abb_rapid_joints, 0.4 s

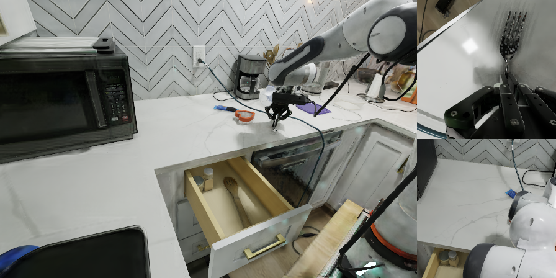R joints -5 18 -20 -112 9 129 20, 559 -239 16, 0 2 -100, 77 63 1, 8. Camera 87 610 477, 63 -56 -54, -63 -78 6
MoveAbsJ [-5.2,17.9,-19.5,-112.3,9.5,128.5,20.1], vmax, fine, tool0;
g_MoveTo 8.2;

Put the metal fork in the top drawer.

MoveAbsJ [-1.8,6.4,-19.2,-117.5,2.9,123.8,27.7], vmax, fine, tool0;
g_MoveTo 0.1;
